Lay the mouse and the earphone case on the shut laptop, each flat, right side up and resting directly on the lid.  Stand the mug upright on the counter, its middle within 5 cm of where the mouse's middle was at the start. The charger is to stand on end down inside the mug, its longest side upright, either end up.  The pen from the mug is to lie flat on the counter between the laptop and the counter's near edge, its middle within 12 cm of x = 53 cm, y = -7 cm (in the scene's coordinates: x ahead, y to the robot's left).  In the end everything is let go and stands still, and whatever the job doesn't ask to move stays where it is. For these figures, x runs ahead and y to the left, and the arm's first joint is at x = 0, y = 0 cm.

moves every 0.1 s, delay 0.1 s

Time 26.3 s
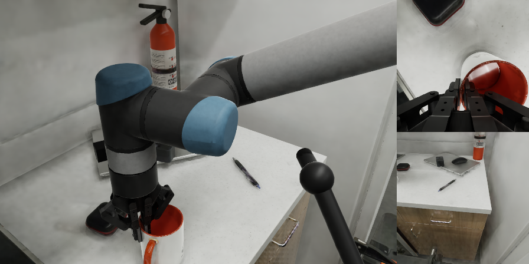C531 R472617352500600500590500544005

R500499501500500500531
R500499501500500500520
R500499501500500500506
hold
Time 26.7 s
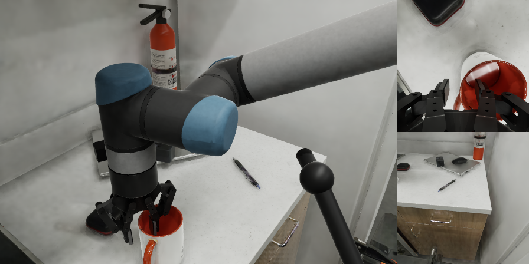C531 R472617352500600500590500544036

hold
R500483502500500500539
R500466504500500501539
R503460526504493506539
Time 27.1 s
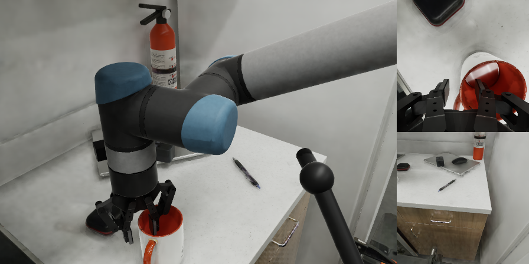C531 R472615352500600500590500545036

R506458548509487511539
R509467571513480517527
R511475587516475521512
R513487596518472523500
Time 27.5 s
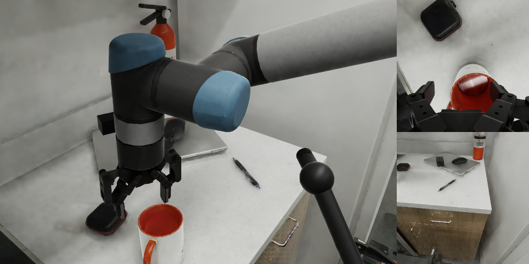C531 R474606364490599507583505555075

R515497601519471524500
R515507602520471524500
R516514603520471524500
R516520601520471524500
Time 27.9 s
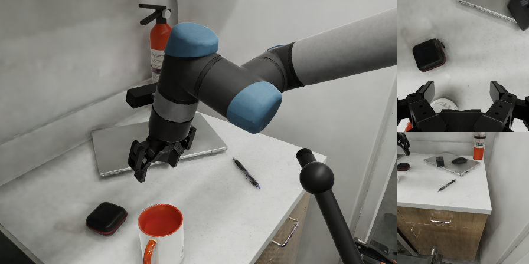C531 R477606389468593517566509574075

R516525600520471524500
R516529597520471524500
R515532594519472523500
R514529579516477519500
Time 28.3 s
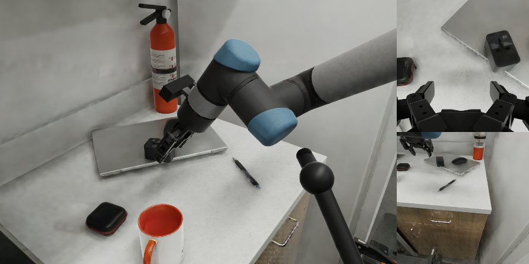C531 R481612413446581521545506589075

R512526564513481516500
R509519542509487510500
R506513525506492506500
R504508513503496503500
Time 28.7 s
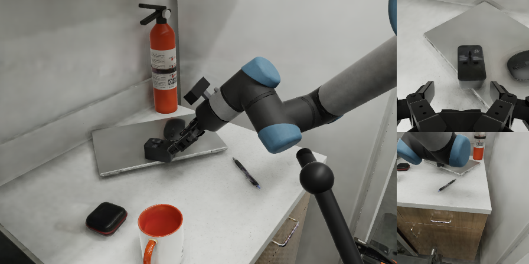C531 R484617427434572521530501595075

R502505505
R501503502
R501503500
R500502499
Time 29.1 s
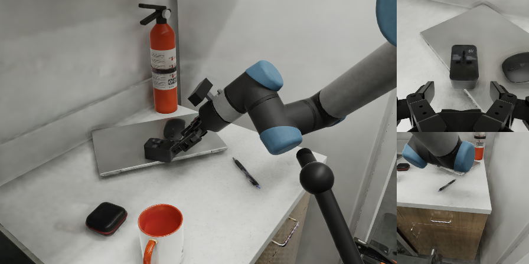C531 R485618429433571521529500596075

R500502499
hold
hold
hold
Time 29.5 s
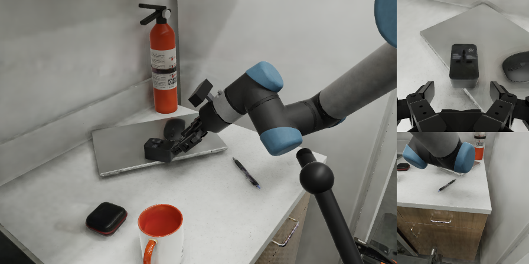C531 R485618429433571520529500596075

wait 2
R494508503500500500493
R489517506500501500493
R485524507500501500493
R482528508
R486522506
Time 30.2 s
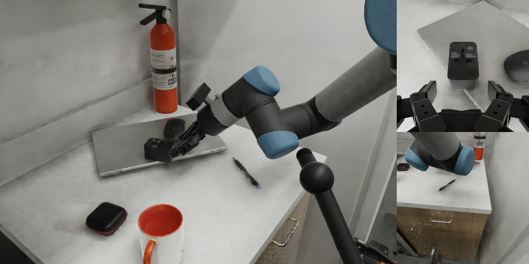C531 R483623430433571521530500595068

R489515504
R493508502
R496503501
R497500501
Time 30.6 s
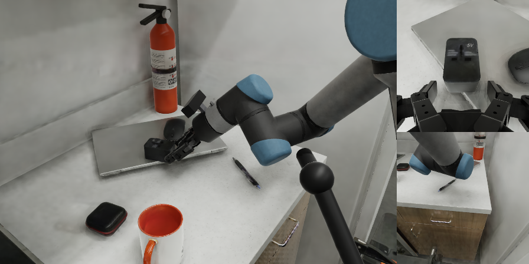C531 R481626431433571521530501595068

R498499501
R498499501
hold
hold
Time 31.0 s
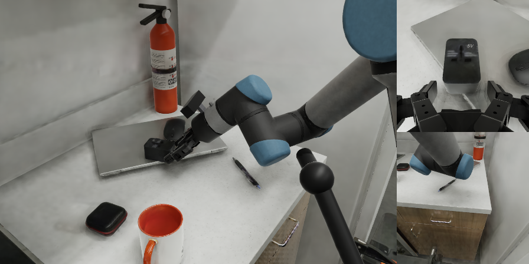C531 R480626431433571521530500595068

R500499500500500500460
R500499500500500500460
R500500500500500500460
hold
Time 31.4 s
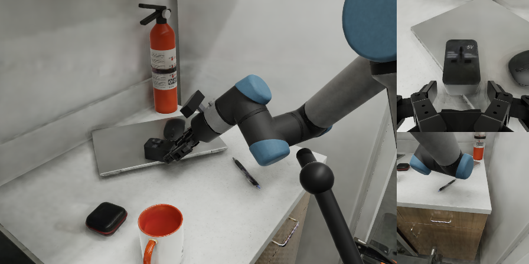C531 R480626431433571521530500595055

R500500500500500500460
R500500500500500500460
R500500500500500500460
R500487496500499497460
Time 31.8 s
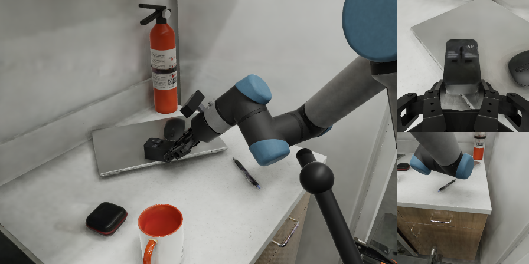C531 R480626431433571521530500595044

R501474492500498494490
R502465478500495480490
R503459465500492468490
R504458453500488456490
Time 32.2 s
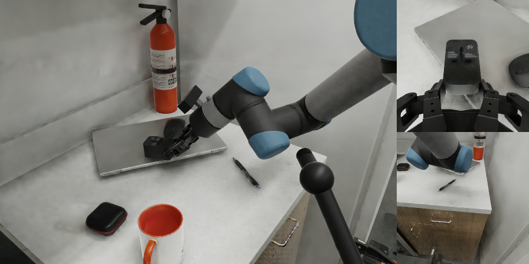C531 R480621429439577519528498596044

R505457445500486448490
R507457440500484443490
R508457437500484441490
R509455433501483440490
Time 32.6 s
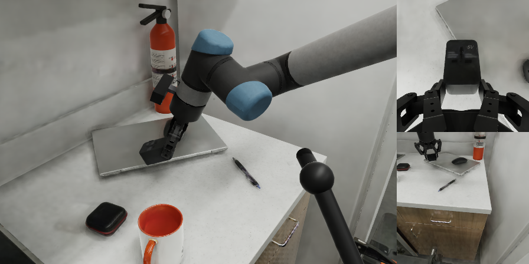C531 R480613416476596512514492599044

R509453429501483440490
R509451421501483440490
R508448413501483441490
R507447405500485447490
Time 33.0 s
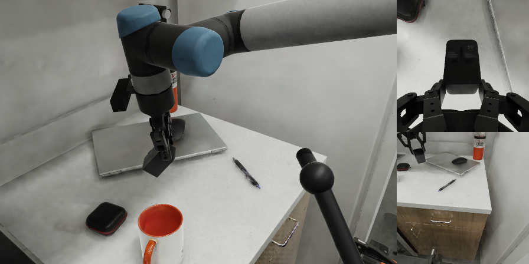C531 R481602398524597510496491600044

R506447400500487453490
R505453396501489460490
R505460393501490466490
R504481412501493474490
